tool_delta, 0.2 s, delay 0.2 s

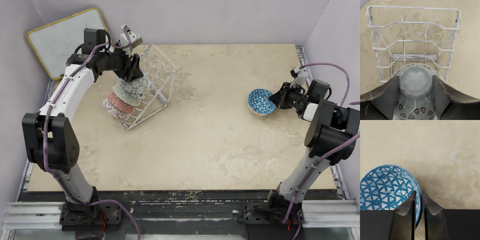R 383 910 612, -41 47 78, 91 31 29, 7. L -148 746 617, 66 55 51, 63 -4 -77, 49. Camera 963, 1 87 48, 100 -1 0

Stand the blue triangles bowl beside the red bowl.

R512496493499500499493 L495500511500486502458
